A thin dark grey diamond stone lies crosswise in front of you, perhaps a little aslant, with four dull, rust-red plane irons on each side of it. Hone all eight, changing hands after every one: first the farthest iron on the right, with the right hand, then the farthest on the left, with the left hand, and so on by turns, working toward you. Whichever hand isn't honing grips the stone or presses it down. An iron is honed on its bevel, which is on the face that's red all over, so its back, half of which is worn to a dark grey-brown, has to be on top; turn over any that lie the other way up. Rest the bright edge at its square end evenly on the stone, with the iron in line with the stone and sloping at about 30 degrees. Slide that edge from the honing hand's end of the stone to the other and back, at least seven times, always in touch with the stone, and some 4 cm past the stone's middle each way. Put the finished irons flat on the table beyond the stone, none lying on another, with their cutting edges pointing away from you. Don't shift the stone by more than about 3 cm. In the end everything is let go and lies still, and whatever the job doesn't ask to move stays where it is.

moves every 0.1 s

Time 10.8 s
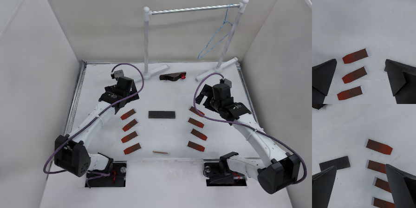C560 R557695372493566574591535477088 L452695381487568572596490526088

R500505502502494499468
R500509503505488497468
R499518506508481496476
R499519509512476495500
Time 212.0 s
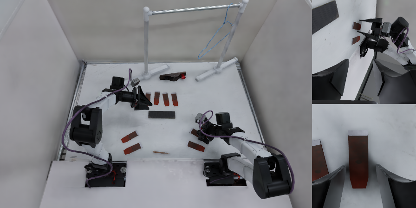C560 R557740343445576535553498585055 L486705372592537508537407498043

R501512494497501499494 L496497497
R503513493496501498494 L496497497
R504513492496501497492 L496496497
R506513492495502496500 L496496497
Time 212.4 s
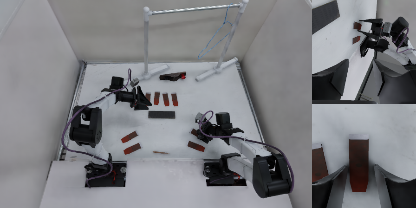C560 R556740344443574536552498586048 L485705372592538508538407499043

R506513491495502495460 L497496497
R507513491495502495460 L498496497
R508513490494502495462 L498496497
R509513491494503495467 L498496497
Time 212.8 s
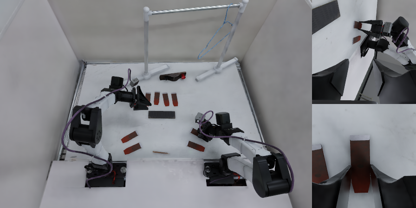C560 R556740344442573536552498586033 L485705372592538508538408499043

R508512491495503495467 L499496497
R508512491495502495467 L500496497
R508511491495502495490 L501496497
R508513490495503495490 L502497498
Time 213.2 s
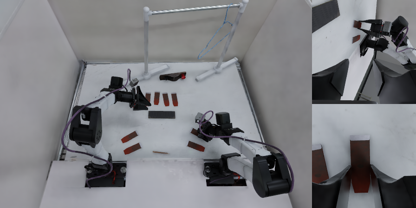C560 R556740344442573536552498586033 L484704371592537508537407499043

R508497491495502495490 L502497499
R508482491495502495490 L502498499
R509472490494503495490 L503499500
R500465496495502496490 L503499500
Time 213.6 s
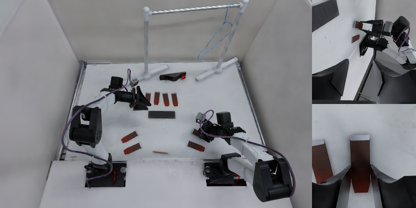C560 R558737342445576535553499585034 L484704371593537507537407499043

R491463503497501498490 L503500500
R479467508498497501490 L503500501
R470470511498494503490 L503500501
R467472515499493505490 L503500500
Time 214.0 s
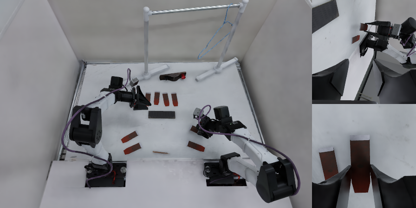C560 R552728344444577531548499588034 L485704371593537508537407498043

R463472519501492507490 L504501500
R460471522503490509490 L504501499
R457470524504489511490 L504502499
R453468526505487513490 L503503499
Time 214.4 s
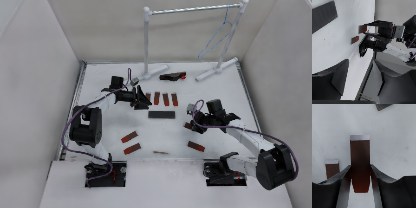C560 R543725349438575524539502592034 L486703372593536508536407498043

R450466527506486514490 L502504499
R450467526507486514490 L501505498
R449467526507485514490 L502505498
R449467526507484514490 L502506498
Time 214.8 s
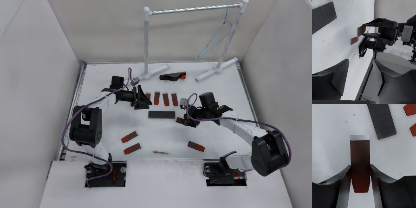C560 R532720355430569518528504596034 L486703372593535508536407497043

R450467525507484514490 L501506498
R451468524508484514490 L501507498
R455470520507485513490 L500507498
R459472517507486512490 L501507498
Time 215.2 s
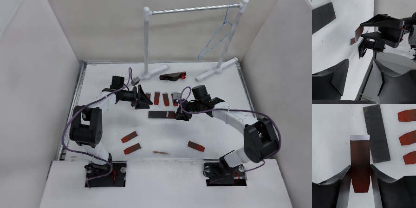C560 R520716362423562511516503599034 L487703372593535508535407497043

R464474515506488511490 L500508497
R469475512506489510490 L500508497
R472477510505490510490 L500508498
R475478508505490509490 L500507498
